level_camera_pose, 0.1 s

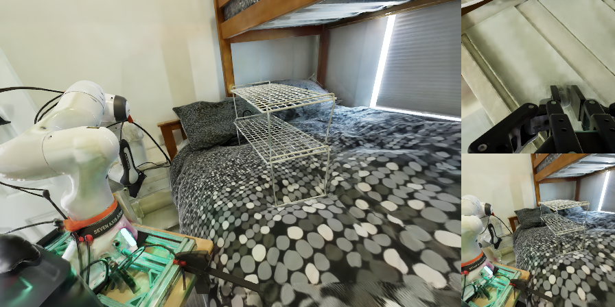R -680 608 1066, 15 41 90, -55 79 -27, 19. Camera 484, -6 44 90, 99 14 0
R330652516515541590445579473019

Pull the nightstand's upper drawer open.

R333652509515541590445579474000
